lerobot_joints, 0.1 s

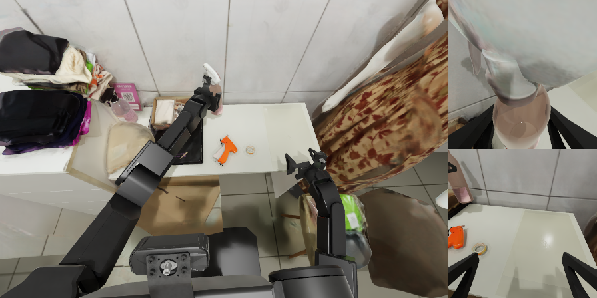R joints 12 29 -21 -105 -37 21 27, 401 -386 168, 95 18 -25, 18 -98 0, 99. L joints 53 2 -43 51 32 6 -26, 693 -63 206, 82 -44 -35, -47 -88 1, 55. Camera 108 -59 816, 45 -5 -89, -5 -100 2
{"right_j1.pos": 12.0, "right_j2.pos": 29.5, "right_j3.pos": -21.5, "right_j4.pos": -104.5, "right_j5.pos": -36.8, "right_j6.pos": 21.2, "right_j7.pos": 26.7, "right_grip.pos": 99, "left_j1.pos": 52.7, "left_j2.pos": 2.5, "left_j3.pos": -42.9, "left_j4.pos": 51.4, "left_j5.pos": 31.8, "left_j6.pos": 6.1, "left_j7.pos": -25.7, "left_grip.pos": 55}

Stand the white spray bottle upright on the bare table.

{"right_j1.pos": 12.0, "right_j2.pos": 29.5, "right_j3.pos": -21.5, "right_j4.pos": -104.5, "right_j5.pos": -36.8, "right_j6.pos": 21.2, "right_j7.pos": 26.7, "right_grip.pos": 99, "left_j1.pos": 53.0, "left_j2.pos": 4.9, "left_j3.pos": -44.2, "left_j4.pos": 39.2, "left_j5.pos": 31.4, "left_j6.pos": 2.5, "left_j7.pos": -17.9, "left_grip.pos": 14}
